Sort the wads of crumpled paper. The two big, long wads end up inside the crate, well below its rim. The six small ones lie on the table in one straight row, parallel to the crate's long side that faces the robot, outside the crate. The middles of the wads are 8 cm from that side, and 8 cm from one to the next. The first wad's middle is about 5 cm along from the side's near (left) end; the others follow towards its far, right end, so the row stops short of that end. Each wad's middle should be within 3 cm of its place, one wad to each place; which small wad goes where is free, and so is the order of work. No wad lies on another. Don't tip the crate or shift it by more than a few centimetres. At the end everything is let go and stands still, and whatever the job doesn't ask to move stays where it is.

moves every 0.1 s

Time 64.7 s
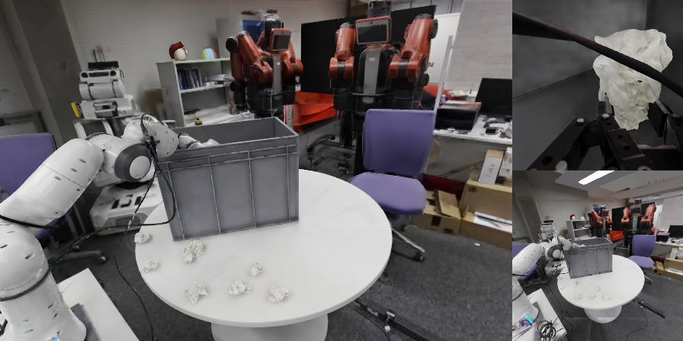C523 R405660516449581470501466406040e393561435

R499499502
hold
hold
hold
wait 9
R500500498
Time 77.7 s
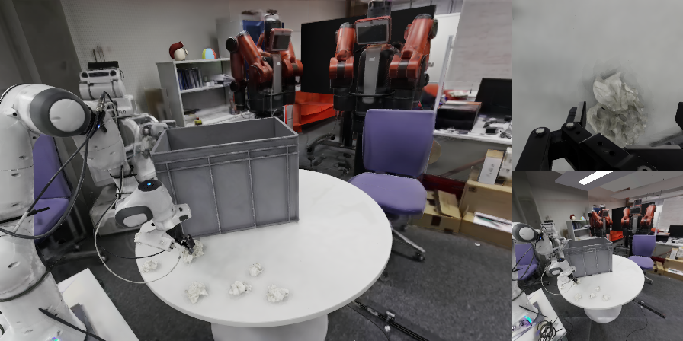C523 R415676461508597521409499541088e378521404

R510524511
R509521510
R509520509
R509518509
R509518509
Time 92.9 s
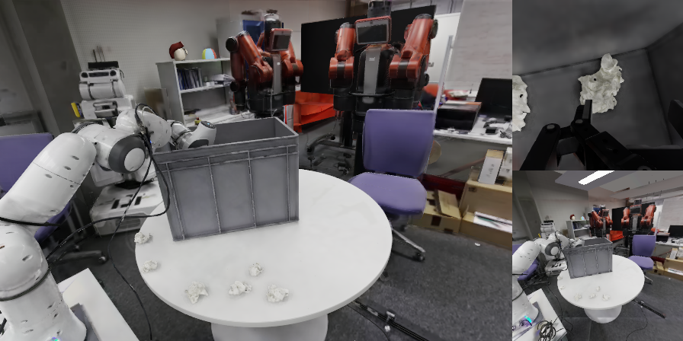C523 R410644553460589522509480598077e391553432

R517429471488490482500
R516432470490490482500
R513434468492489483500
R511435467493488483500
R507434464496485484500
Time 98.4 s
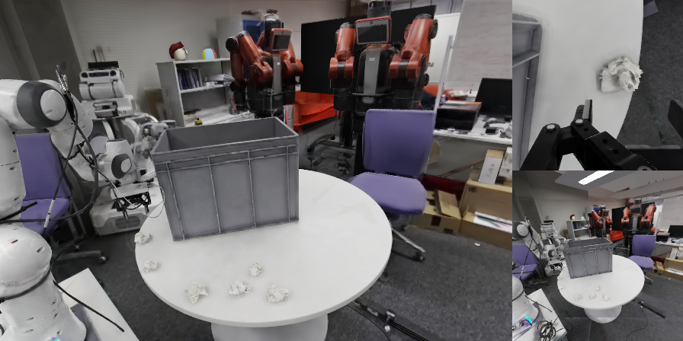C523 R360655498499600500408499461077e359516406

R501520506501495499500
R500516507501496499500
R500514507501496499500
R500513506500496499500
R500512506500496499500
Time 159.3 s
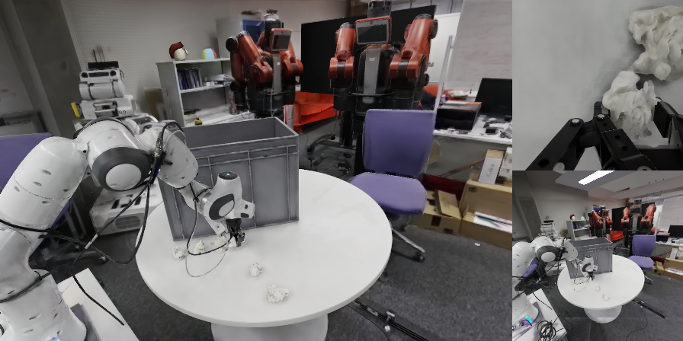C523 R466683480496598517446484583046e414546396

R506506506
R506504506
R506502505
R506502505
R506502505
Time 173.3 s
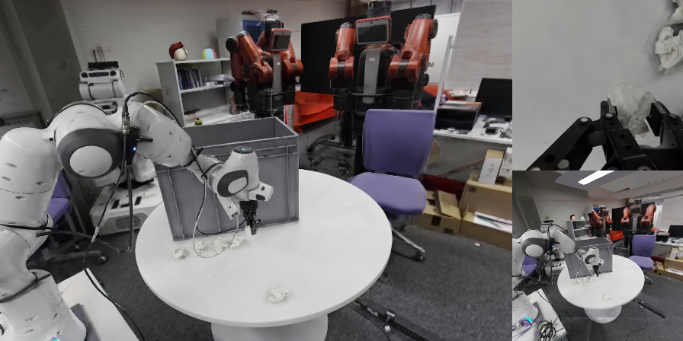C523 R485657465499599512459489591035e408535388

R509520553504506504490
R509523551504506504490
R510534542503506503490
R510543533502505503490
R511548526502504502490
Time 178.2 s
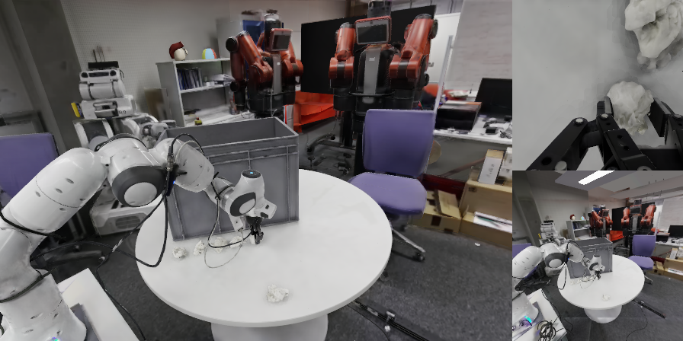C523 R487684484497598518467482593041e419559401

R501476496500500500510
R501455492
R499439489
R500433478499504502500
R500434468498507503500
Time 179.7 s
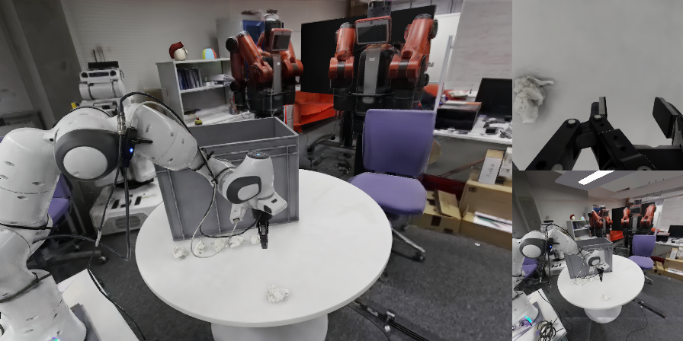C523 R497658445499600506503494600051e409535386

R508503459498511501500
R509504460499510501500
R510505461499510500500
R511506461499510500500
R511506465500509500500
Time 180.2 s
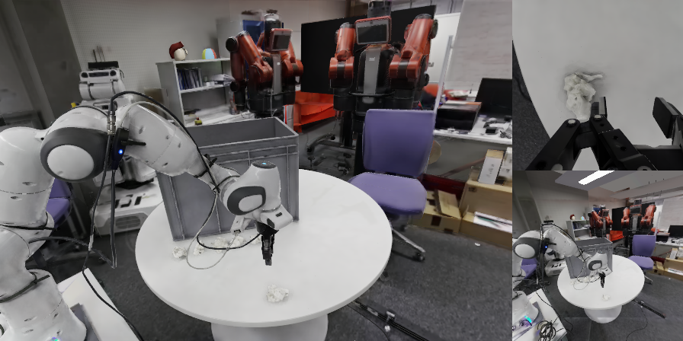C523 R500660425499600501517499598051e409534382

R509504477501506499500
R508504483501505499500
R508504488501504499500
R508503490501504498500
R508503491502503498500
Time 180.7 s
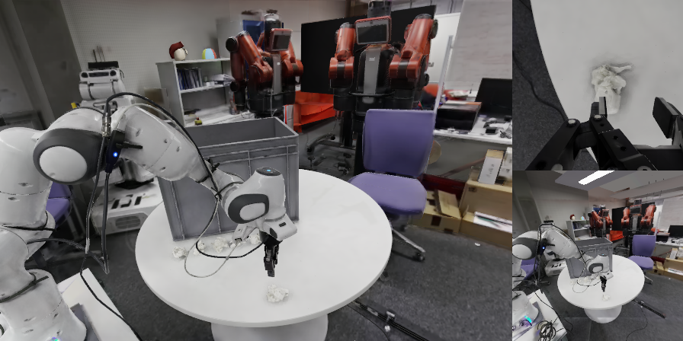C523 R502662415498600499524501597051e409534379

R508503493502502498500
R507503495502502498500
R507503497
R507503498
R507503498502501498500
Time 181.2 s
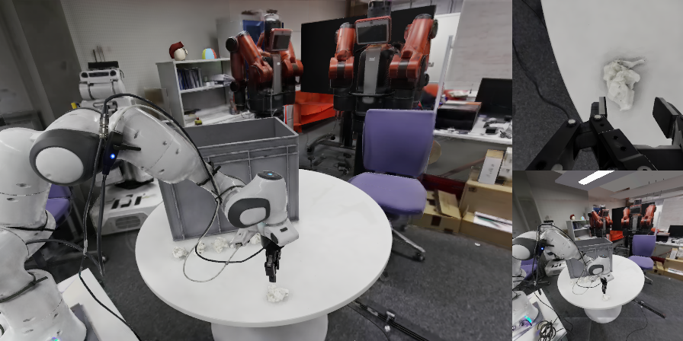C523 R503663410498600499527502596051e409534378

R507503498e502502503
R507502501e502502504
R506502505
R505501508
R505501510
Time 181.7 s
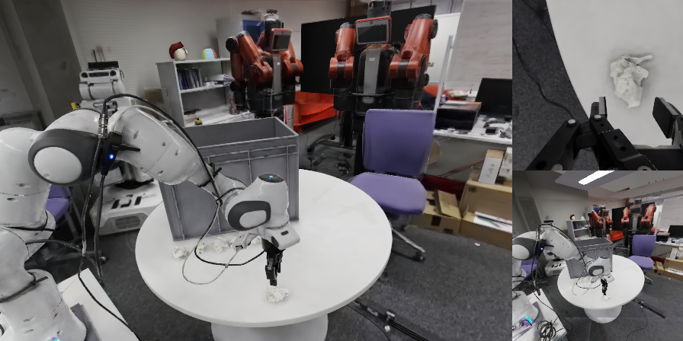C523 R504663408499600499529502596051e409534378

R505501510
R504501508
R503501505
R502501502
R502501500
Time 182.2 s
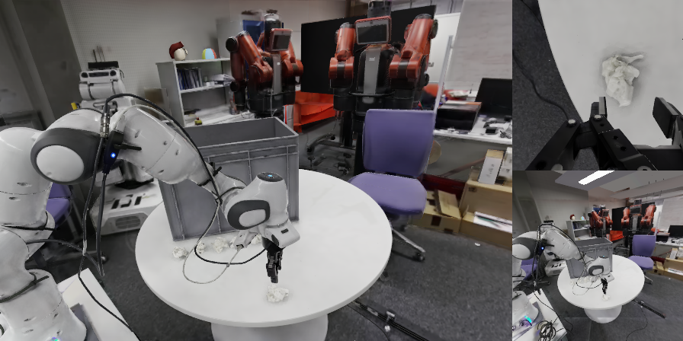C523 R504663410500600500527500596051e409534379

R501502499
R501502500
hold
hold
hold
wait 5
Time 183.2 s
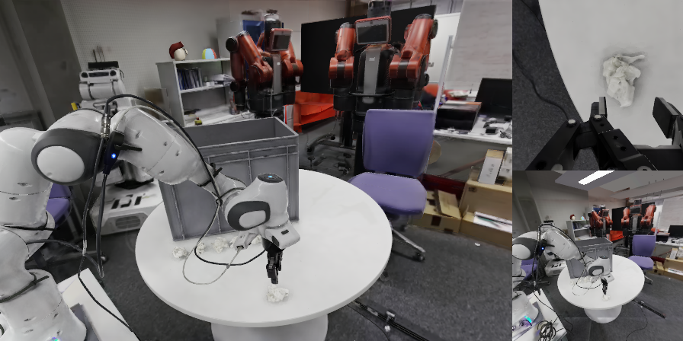C523 R504663410500600500527500596051e409534379

hold
hold
R501509502500501500533
R501518502500501500533
R500532503500501500530
R500539502499501500521
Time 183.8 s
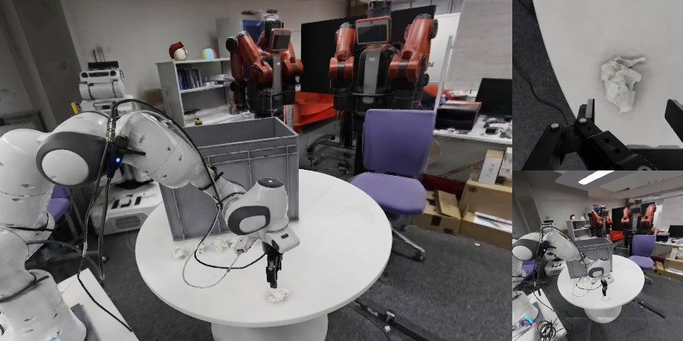C523 R504667410500600501527499596072e411536379

R501539501499501500512
R503528499
R505522498
R506517498
R506515497
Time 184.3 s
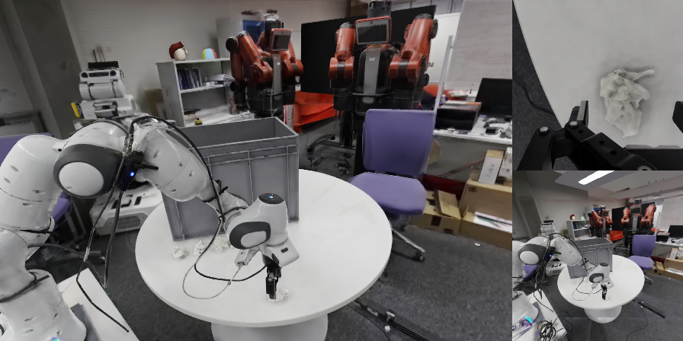C523 R503679411499600503527498596084e416542380

R505514497497501499500
R504513497497501499500
R504512497497501499500
R504511498
R505510497
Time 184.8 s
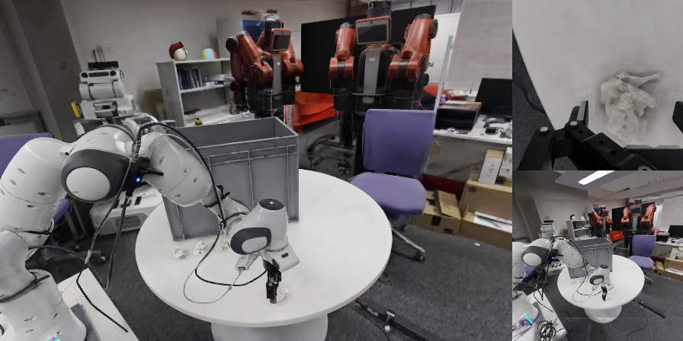C523 R503684411499600502527498596084e417545380

R505510497
R505507497
R504504497
R504502497
R504500497
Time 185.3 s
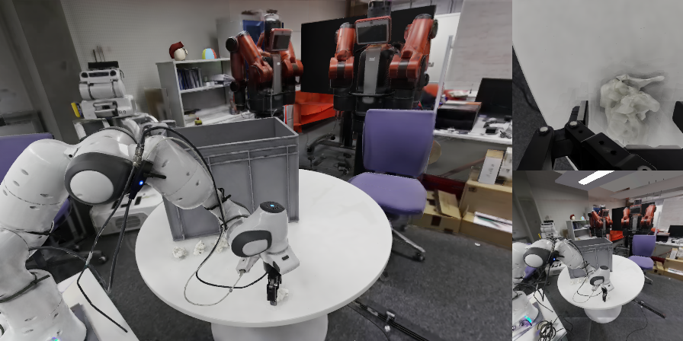C523 R504686412499600502527498596084e418546380

R504500497
R503500497
R502501498
R501501498
hold
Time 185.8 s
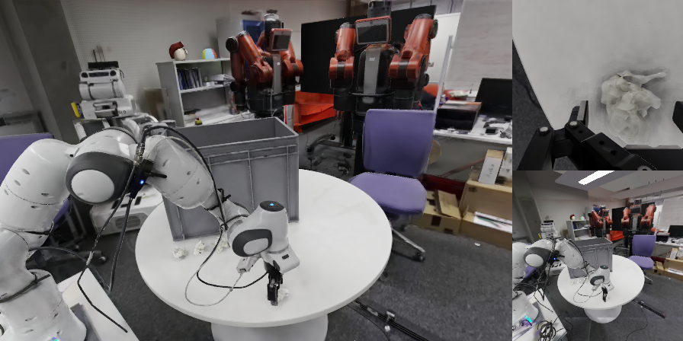C523 R504686411500600500528500596084e418546381

hold
hold
hold
hold
hold
R499500500500500500460
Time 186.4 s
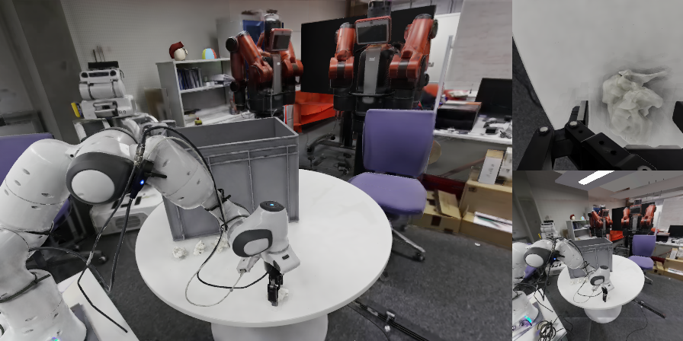C523 R505686411500600500528500596083e418547381

R499500500500500500460
R499500500500500500460
R499500500500500500460
R499500500500500500460
R499500500500500500460
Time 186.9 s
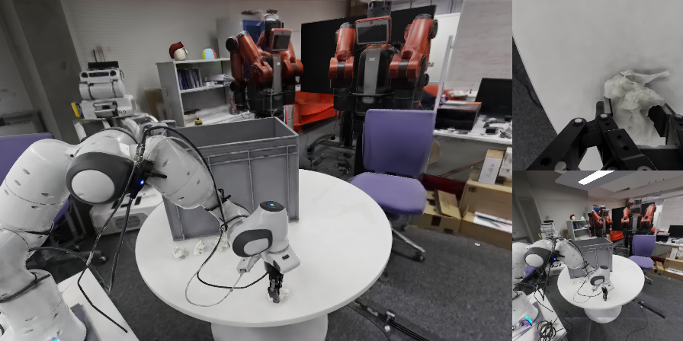C523 R505686411500600500528500596041e418547381

R499500500500500500460
R499500501500500500461
R499500501500500500461
R499500500500500500461
R499500500
R499500500
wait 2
R500487500500499500490
R500475500
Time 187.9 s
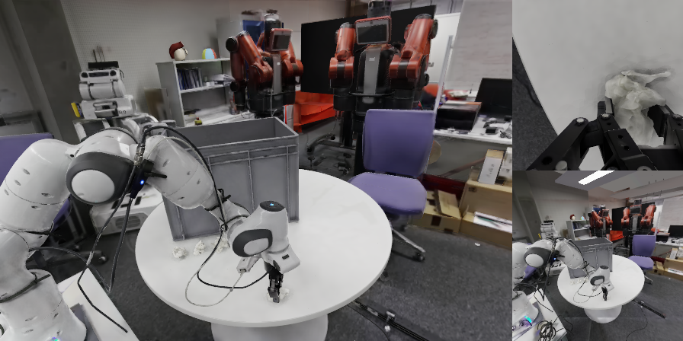C523 R505686411500600500528500596040e418547381

R500453500501496501490
R498434500502492501490
R495430514503486502490
R492433528504482503490
R489452539505481503490
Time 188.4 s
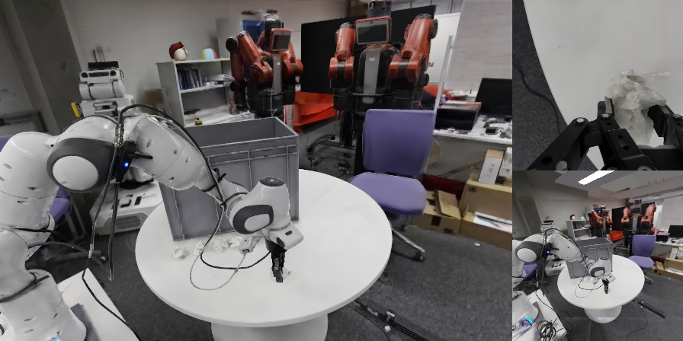C523 R507666416502600501516498599040e413538380

R489469545505482504490
R492481545505483504490
R495488545504484504490
R499491547504485503490
R501494549504485503490
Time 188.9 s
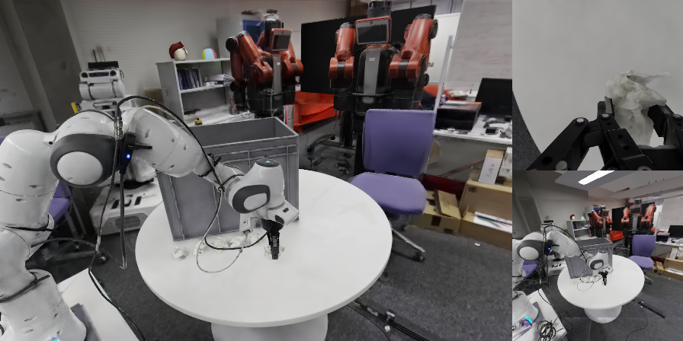C523 R505659434501600505497495600040e411537383

R503497550504485503490
R504498550504485502490
R505498549504486502490
R506499548504486502490
R506499548503485502490
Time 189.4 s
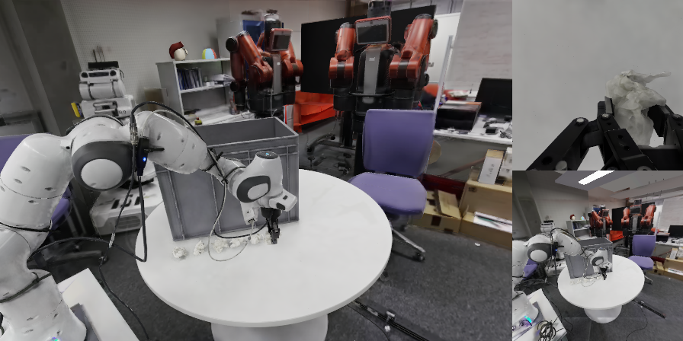C523 R505659453500600510481491598040e414542388

R507499547503485502490
R507501548503485501490
R507502549503485501490
R507503548503485501490
R508507548503485501490
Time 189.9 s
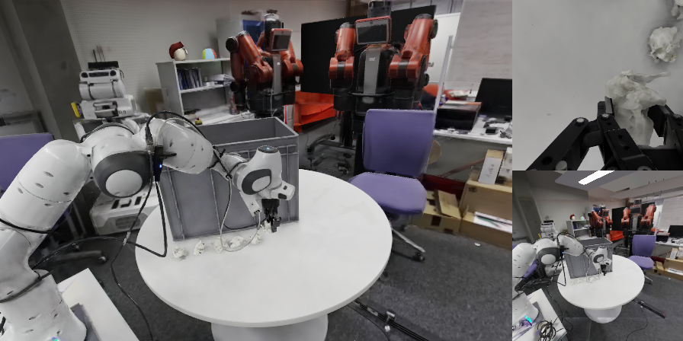C523 R505660471499599513465488593040e417550395

R508510547504484500490
R509512546504485500490
R508524536503486500490
R507533526503488501490
R507538518503490501490
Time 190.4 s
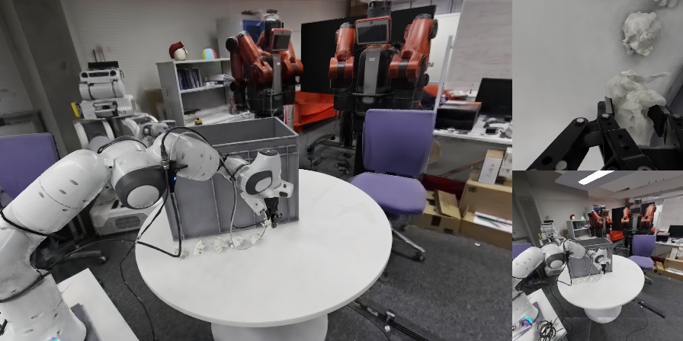C523 R505668485498599515451486586040e420562402

R508529511502492501490
R509524508502494500490
R510518506502496500490
R509516506502497500490
R508514505502497499490
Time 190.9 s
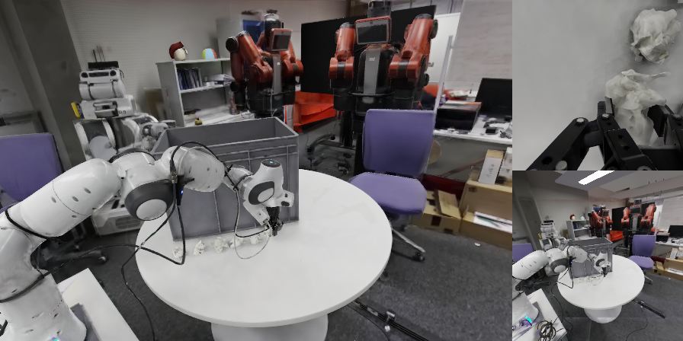C523 R505678487496599516448485584040e422570404

R508512504502497499490
R508510504502497499490
R508508503502498499490
R509508503502498499490
R508508503502498499490
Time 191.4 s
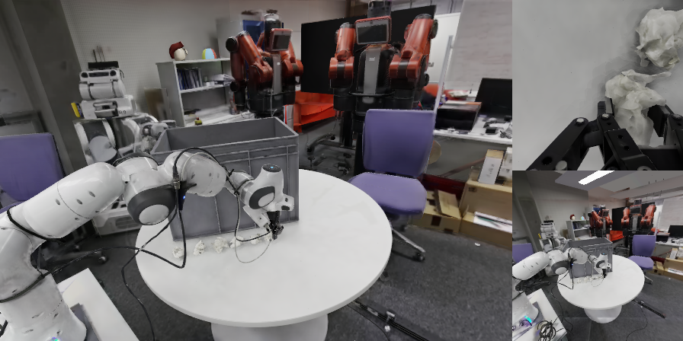C523 R504683487496599516447484583040e422574405

R508507503502498498490
R508504503502498498490
R508502503502498498490
R508499502502498499490
R508498502502498499490
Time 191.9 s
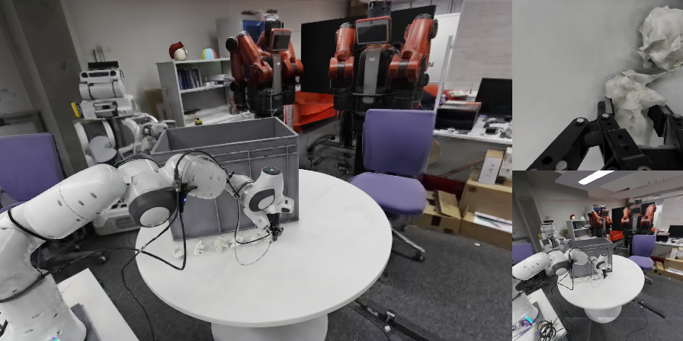C523 R505685487496599516447484583040e423575405

R508498502502498499490
R508498502502498499490
R506499502
R504499501
R502500501
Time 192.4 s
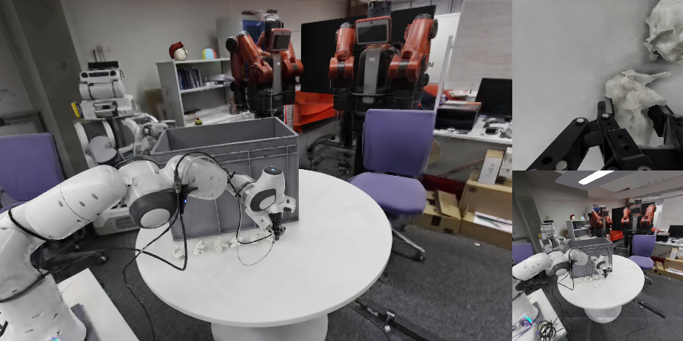C523 R507684487497598517445484582040e423576405

hold
hold
R498499501
R498499501
R498499501
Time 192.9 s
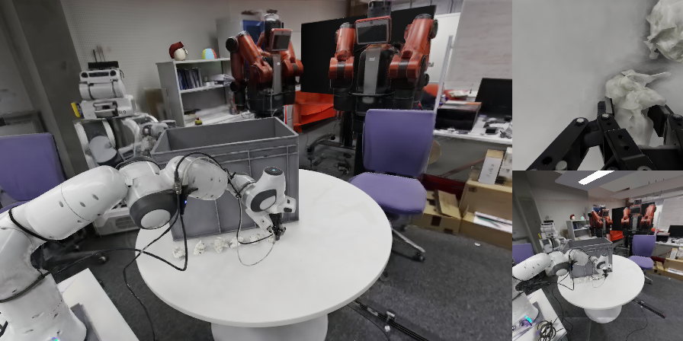C523 R507685488497598518445483582040e423577405

hold
hold
hold
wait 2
R499499499499500500517
R499499499499500500517
